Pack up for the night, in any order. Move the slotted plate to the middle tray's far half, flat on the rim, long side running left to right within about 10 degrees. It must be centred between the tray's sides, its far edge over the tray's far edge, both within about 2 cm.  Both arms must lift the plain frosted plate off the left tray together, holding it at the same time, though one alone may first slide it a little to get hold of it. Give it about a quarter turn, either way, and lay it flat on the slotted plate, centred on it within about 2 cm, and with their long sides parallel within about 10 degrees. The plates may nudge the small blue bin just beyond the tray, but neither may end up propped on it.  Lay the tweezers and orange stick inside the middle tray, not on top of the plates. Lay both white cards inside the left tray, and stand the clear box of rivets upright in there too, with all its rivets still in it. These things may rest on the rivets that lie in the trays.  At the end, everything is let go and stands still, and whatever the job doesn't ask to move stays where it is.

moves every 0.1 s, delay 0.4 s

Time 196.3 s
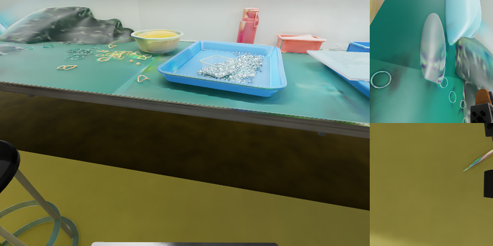C537 R678741281491600502435493576004e630639257 L339501429495581558440451563049e309533297 E500537

R502507502
R500505500
R500502500
R500501500
R500501500e504499505
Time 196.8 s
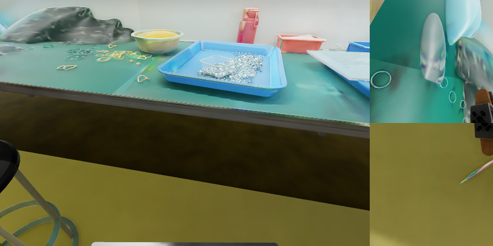C537 R681744285480598505439484577032e636639256 L339501429495581558440451563049e309533297 E500537

Re504499504
hold
hold
hold
hold
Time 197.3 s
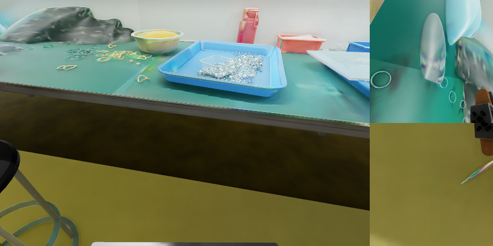C537 R681745285480598505439484577032e636639258 L339501429495581558440451563049e309533297 E500537

hold
hold
hold
R500501500
hold
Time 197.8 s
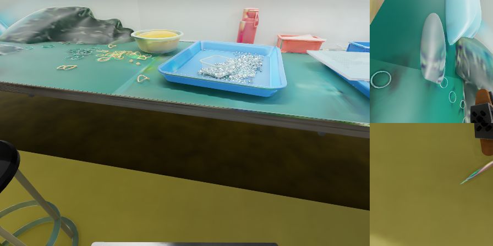C537 R681745285480598505439484577032e637639258 L339501429495581558440451563049e309533297 E500537

R500502500
R500502500
hold
hold
hold
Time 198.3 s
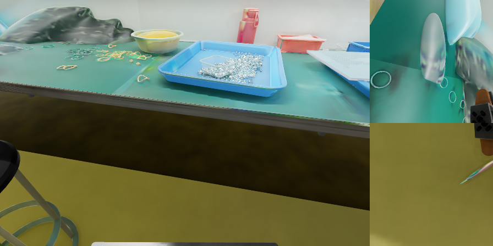C537 R681745285480598505439484577032e637639258 L339501429495581558440451563049e309533297 E500537

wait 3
R498500503
R497500505
R496500507
R495500509
R494500509
R493501509
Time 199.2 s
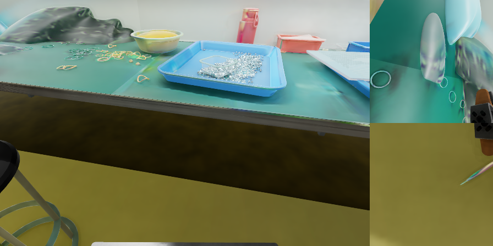C537 R681745286480598505439484577032e636639259 L339501429495581558440451563049e309533297 E500537

R492501508
R492500508
R493501506
R494501504
R497497502
